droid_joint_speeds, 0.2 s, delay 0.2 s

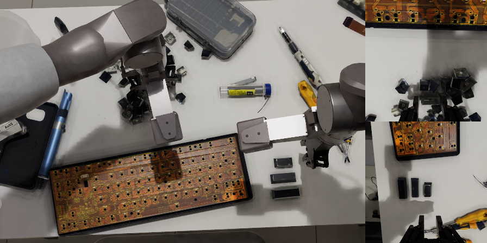R joints 107 61 -129 -119 25 45 53, 311 -238 80, -3 3 -100, 100 4 -3, 20. L joints -91 7 123 -66 -2 -21 -57, 457 28 15, 0 -1 -100, -21 98 -1, 37. Camera 100 -12 1084, 26 -1 -97, -4 -100 0

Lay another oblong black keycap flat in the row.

[0.00, 0.00, 0.00, 0.00, 0.00, 0.00, 0.00, 0.71, 0.00, 0.00, 0.01, 0.00, 0.01, -0.01, 0.01, 0.64]
